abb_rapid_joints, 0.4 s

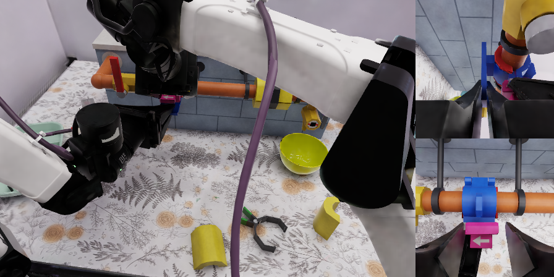R joints 61 129 134 -62 40 45, 334 111 209, 77 4 -64, 7 -100 2, 55. L joints -36 84 15 65 -27 -92, 334 124 163, 99 -14 -7, 7 -1 100, 6. Camera -113 2 519, 72 5 -69, 11 -99 4
T_ROB_R: MoveAbsJ [61.1,129.4,133.8,-61.7,40.5,44.6], vmax, fine, tool0;
T_ROB_R: g_MoveTo 54.8;
T_ROB_L: MoveAbsJ [-35.6,83.8,15.0,64.6,-27.0,-91.8], vmax, fine, tool0;
T_ROB_L: g_MoveTo 5.9;

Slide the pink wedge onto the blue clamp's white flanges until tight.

T_ROB_R: MoveAbsJ [60.9,130.1,135.5,-62.4,39.9,44.5], vmax, fine, tool0;
T_ROB_R: g_MoveTo 56.3;
T_ROB_L: MoveAbsJ [-35.6,83.8,14.9,67.0,-27.0,-91.4], vmax, fine, tool0;
T_ROB_L: g_MoveTo 0.0;
